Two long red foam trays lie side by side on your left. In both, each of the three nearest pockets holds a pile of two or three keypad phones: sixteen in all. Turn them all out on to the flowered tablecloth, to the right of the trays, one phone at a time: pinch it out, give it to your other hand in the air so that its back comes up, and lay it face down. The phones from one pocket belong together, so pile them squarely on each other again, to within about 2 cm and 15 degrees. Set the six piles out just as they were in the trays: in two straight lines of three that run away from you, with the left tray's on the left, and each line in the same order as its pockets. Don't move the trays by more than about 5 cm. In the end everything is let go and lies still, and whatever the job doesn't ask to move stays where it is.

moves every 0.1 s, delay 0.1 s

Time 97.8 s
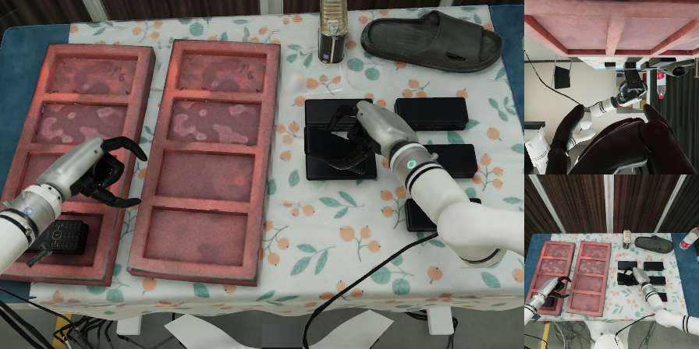C565 R521701356412548501501501600053e592624293 L436691337592539496505498600067e387624239

R503525505501500475490 L437513481500499524500
R501524504500501474490 L438515480500499524500
R500522504500501474490 L438516480500499524500
R497518504501500481490 L444518482500499523500
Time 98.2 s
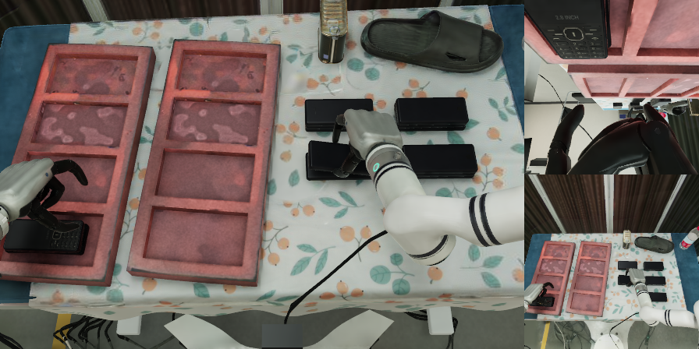C565 R523712357437578500502502600053e577624302 L412696329573568496506499600067e386619231

R498516504501500486490 L449521483500498523500
R500512503501500492490 L466521488500498518500
R498508503 L479521492500498513500
R501504503 L491512497500499506500
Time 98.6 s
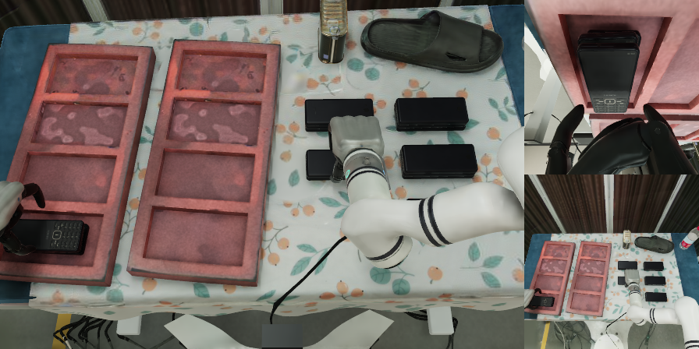C565 R523718358447585500501501600053e567627304 L397704324551586497506500600067e390622225

R501500502 L496504498
L497501499
L498501499
L498500499
L498500499
hold
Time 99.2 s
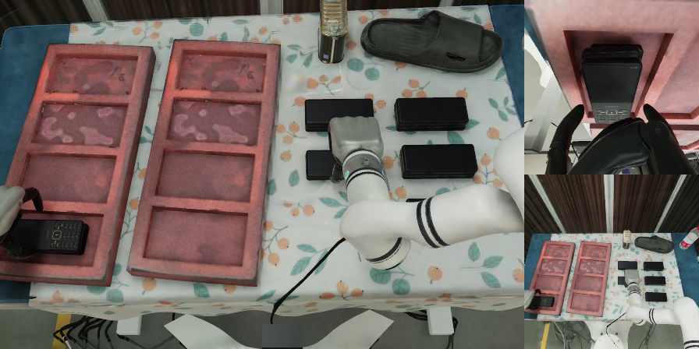C565 R523718358447585500501501600053e567628304 L396705324550587497505500600068e392624224

hold
R500500501500501500515 L499507499500500500495
R500500501500501500515 L499514499500500500495
R500499500500500500521 L501512500500500500488
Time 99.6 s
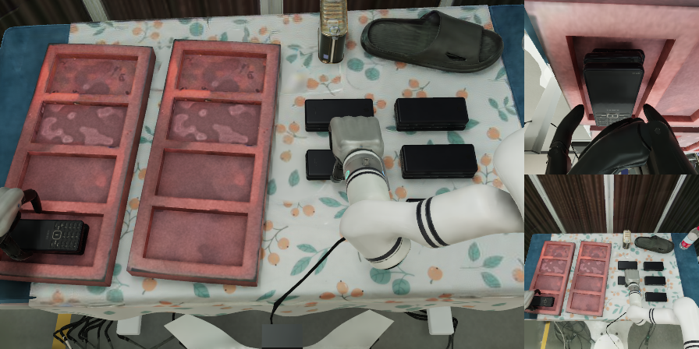C565 R523718358447585501502500600054e567628304 L395708323550587498504500600068e392625224

R500498500500500500516 L503507502500500500489
R500494501500500505509 L503503502500501500482
R500490501501500510505 L502502501500501500486
R503485500500500516500 L501502501500501500494
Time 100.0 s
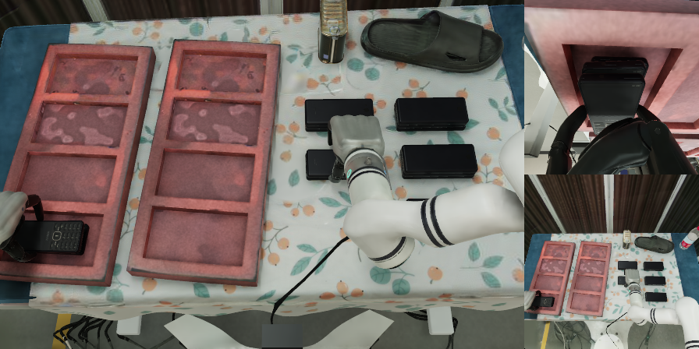C565 R522715358441581501502500600065e572627303 L396710324550587498504500600054e393627225

R503483498500500520500 L501502501500500500494
R505481499500500521500 L501496500500500500494
R505481498499500521500 L501491500500500500504
R505481498500500520500 L511479503500500495500
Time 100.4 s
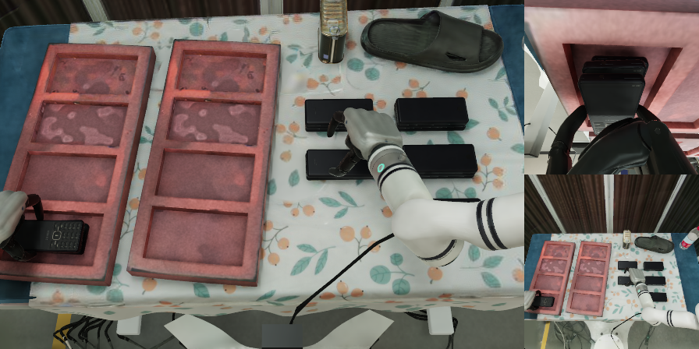C565 R522707358418558501501500600065e586625297 L396708324550587498505500600054e392625225

R505482497500500520500 L519471506500500490500
R504483496499500520500 L536471512500501484500
R505483497500501519500 L549474515499501479500
R504482498500501518500 L558478517500502477500
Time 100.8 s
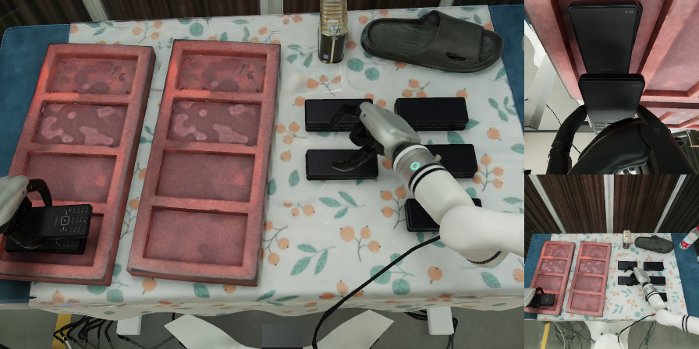C565 R522699357405530501501500600065e597626287 L409697328569573498503500600054e388620228

R503483497500500518500 L558482518500501477500
R502483497500500518500 L560485518500501476500
R501485496500501517500 L562486518500501476500
R497485496500500517500 L561488518500501476500
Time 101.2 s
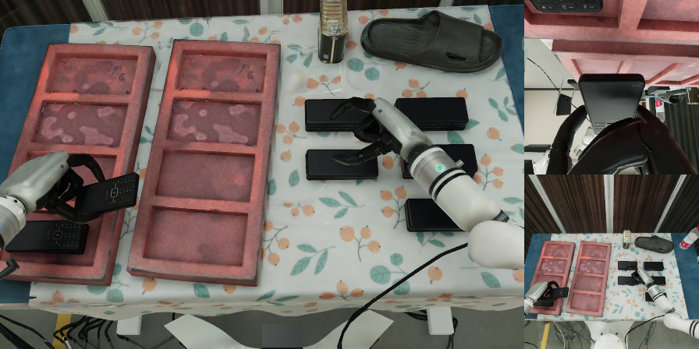C565 R522690355400502501501501600065e601630279 L432691335589546498503500600054e387623236

R495485496501500517500 L561489518500501476500
R494486497501500516500 L562489518500501476500
R491486496501500516500 L563490517500501475500
R487488497501500516500 L563491517500500475500
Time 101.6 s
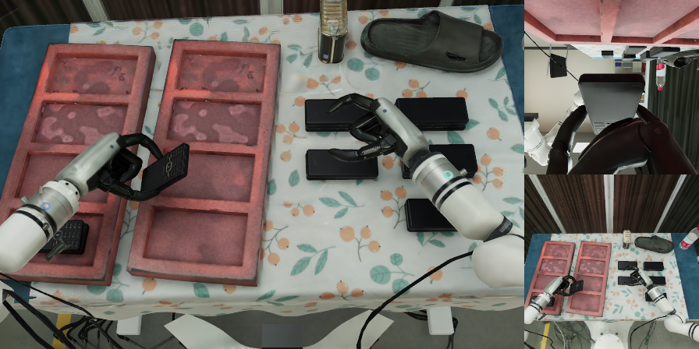C565 R519683354403476501501501600065e599635276 L456688342599513497503500600054e392634245

R485489497500500516500 L563491516500500476500e533539518
R482491497500500515500 L564491516500500475500
R480492497501500515500 L563493516502501477500
R479495498501500512500 L559493513501501475500
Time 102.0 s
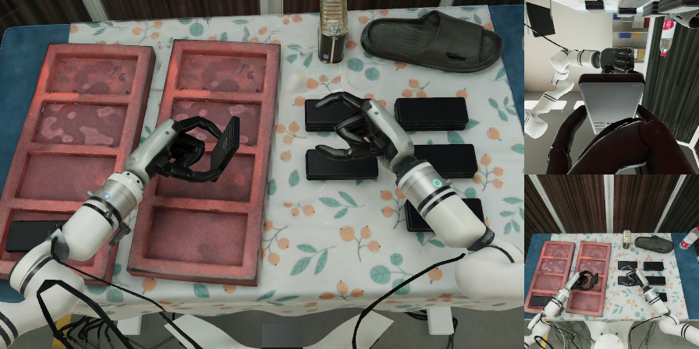C565 R512679352411454502501501600065e594640277 L480686349598478499501500600053e405647253

R478497499501500509500 L555493511500501475500
R480497499500500505500 L543495507500501481500
R481498499 L534495503501501486500
R486498501 L517496501501500492500
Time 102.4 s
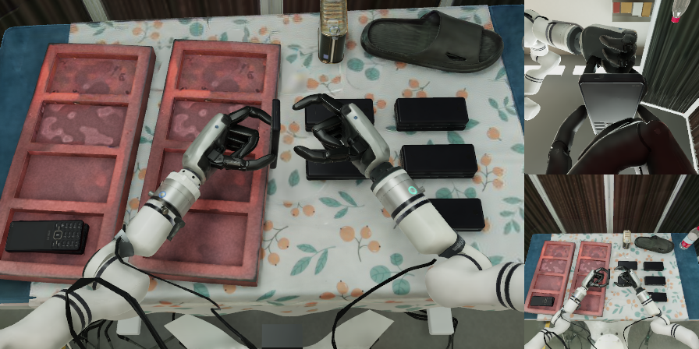C565 R505678352415448501501501600065e588645277 L497685353588452499501499600053e418654261

R489498500 L507497500
R494499500 L502498500
R497499501 L502498500
L502498499
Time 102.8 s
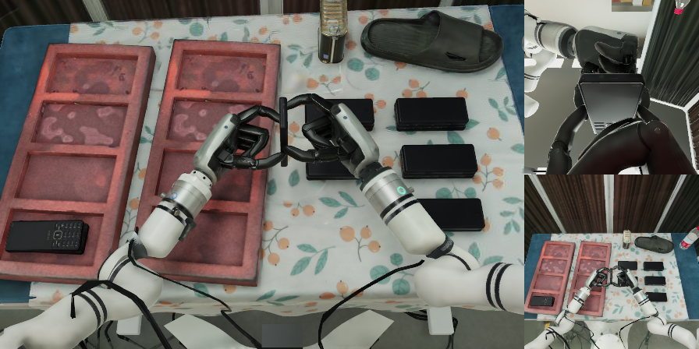C565 R502678352415447501501501600065e586646278 L498684353587450499501499600053e421655263

L502498499
hold
hold
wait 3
R500500499500500500469
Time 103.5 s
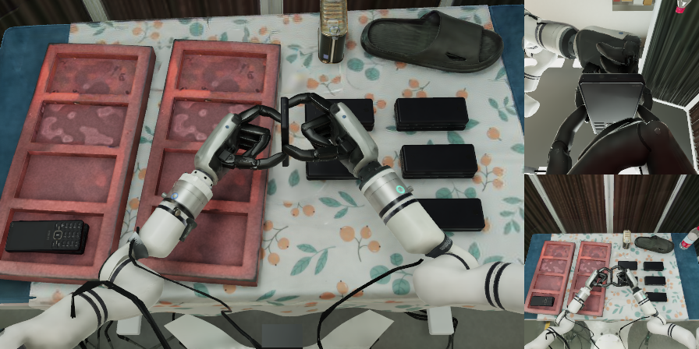C565 R502678352415447501501501600065e586646278 L499684352586450498501499600053e421655263

R500499499500500500469
R500499499500500500488
R500500500500500500492
R500500500500500500492 L500500500500500501529
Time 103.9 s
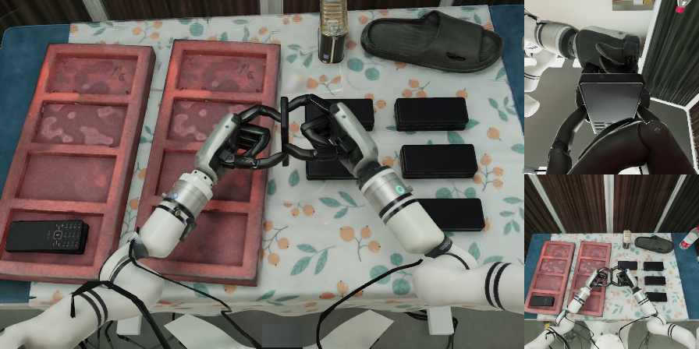C565 R502678352415447501501501600054e586646278 L499684353586449498501499600053e421655263

R501500500500500500492 L500500500500500501529
R507501499500500495490 L489501499500500505513e484493500
R513502498500500489490 L477503499499500510505e473489495
R522507495500500482490 L460504496499499516500
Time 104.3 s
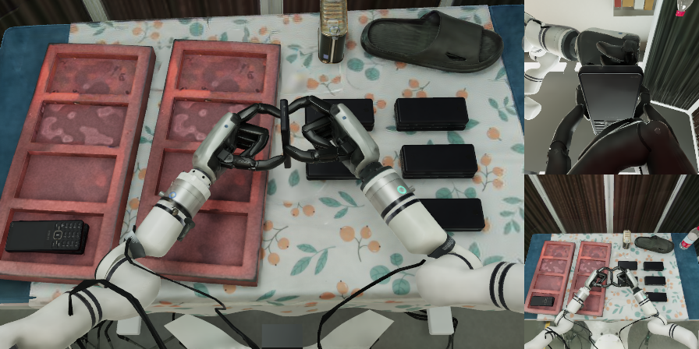C565 R504679351411455501501501600054e590643276 L495684352589455497502499600068e415652261

R526511490500500476490 L451506491500499523500
R525516487499501475490 L440508488499499524500
R520516486498501477490 L436509486499499524500
R516519484498500477490e514483499 L433511484500499525500
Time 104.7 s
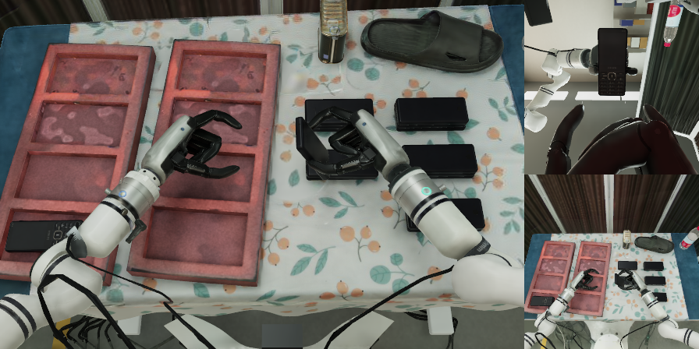C565 R513687346400492501501500600054e600637273 L474686347599487498502499600068e401643252

R513520485499500476490e508484508 L434510483500499525500
R511522485499500475490 L435512483500499525500
R508522485499500477490 L436512482500500525500
R506524487499500476490 L436512481499500525500
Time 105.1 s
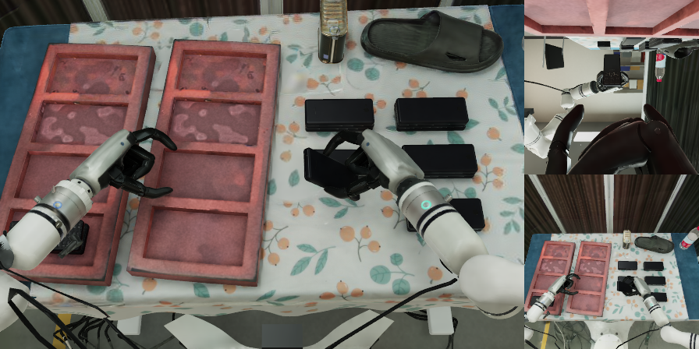C565 R519697340404529501501501600054e601633276 L448690341598522498502499600068e390631243

R505525488499501475490 L436512481499499524500
R501525488500500476490 L436514481500499524500
R500527488500500476490 L437515481500499525500
R500527491500500475490 L438516481500499524500
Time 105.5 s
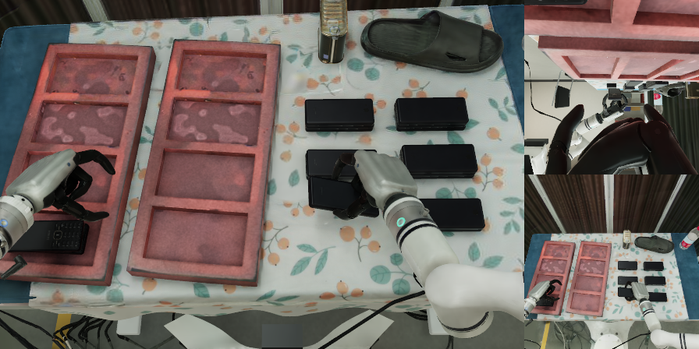C565 R522709335423564501502500600054e592637283 L422696333584555499502499600068e387622235

R499526493499500475490 L439517481500499524500
R497521496500500481490 L444520482499499524500
R496518498500501486490 L451521484499499523500
R499514499500500492490 L467521489500499518500
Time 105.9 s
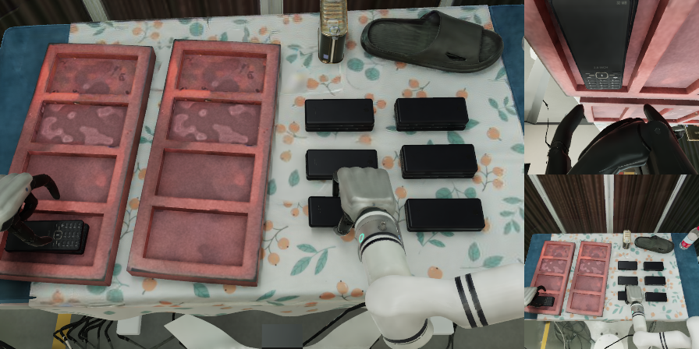C565 R523718333445584501502501600054e579643287 L400703326560580498503500600068e389622228

R498510500e490501504 L479521492500498513500
R500505501e495498505 L492512496500499507500
L497504498
L498500500
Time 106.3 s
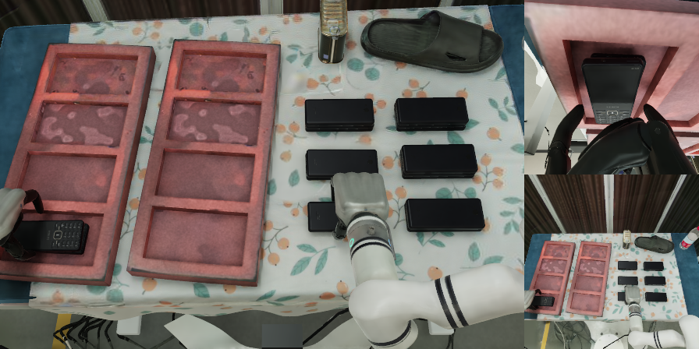C565 R522721333446584500502500600054e575644288 L395708325550586499502500600068e393628224

hold
hold
hold
hold
hold
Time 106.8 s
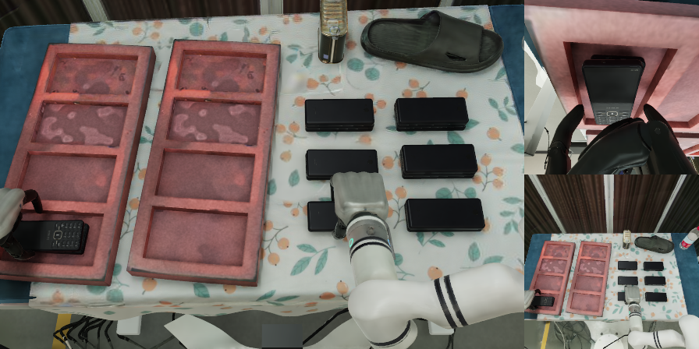C565 R522721333447584501502500600054e575644288 L395708325550587499501500600068e394628224

hold
R500501500500500500514 L500506499500500500494
R500501500500500500514 L500513499500500500494
R500499500500500500521 L500512500500500499487
R500498500500500500516 L502508501500500499489
